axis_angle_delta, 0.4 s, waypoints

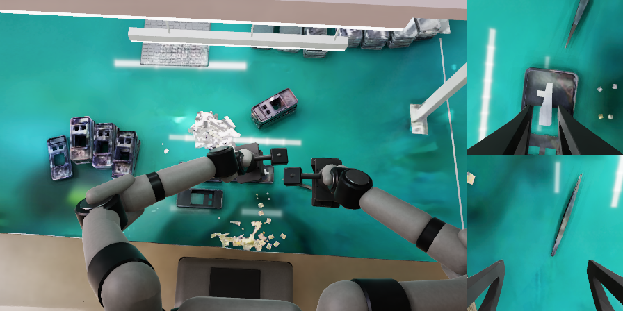R 340 -189 122, 0 8 -100, 100 2 0, 75. L 401 -39 39, 6 -41 -91, -99 -13 -1, 24. Camera 76 19 1169, 31 1 -95, 7 -100 1

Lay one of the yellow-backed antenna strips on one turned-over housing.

right position: 0.0 0.0 0.0; gripper: 7.6
left position: 6.0 10.4 0.8; rotation: 0.79 -0.01 -0.61 28.0; gripper: 2.5
